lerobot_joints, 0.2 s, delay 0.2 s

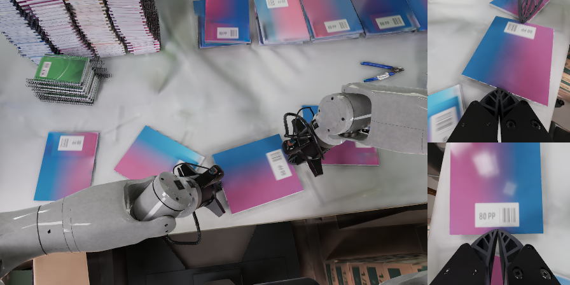R joints 16 -33 -54 -104 33 13 41, 340 -230 32, -5 25 -97, 99 17 0, 0. L joints 40 -46 3 -122 -74 41 31, 297 -26 26, 29 -47 -84, -85 -52 -1, 0. Camera 109 8 815, 36 -4 -93, -12 -99 0
{"right_j1.pos": 16.5, "right_j2.pos": -32.5, "right_j3.pos": -54.2, "right_j4.pos": -103.9, "right_j5.pos": 32.6, "right_j6.pos": 13.5, "right_j7.pos": 41.4, "right_grip.pos": 0, "left_j1.pos": 39.6, "left_j2.pos": -45.7, "left_j3.pos": 3.1, "left_j4.pos": -121.7, "left_j5.pos": -74.1, "left_j6.pos": 41.2, "left_j7.pos": 31.1, "left_grip.pos": 0}

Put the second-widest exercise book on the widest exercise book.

{"right_j1.pos": 17.0, "right_j2.pos": -31.9, "right_j3.pos": -54.1, "right_j4.pos": -104.6, "right_j5.pos": 32.6, "right_j6.pos": 12.4, "right_j7.pos": 42.1, "right_grip.pos": 0, "left_j1.pos": 39.3, "left_j2.pos": -46.3, "left_j3.pos": 2.4, "left_j4.pos": -122.2, "left_j5.pos": -74.4, "left_j6.pos": 40.7, "left_j7.pos": 30.9, "left_grip.pos": 0}
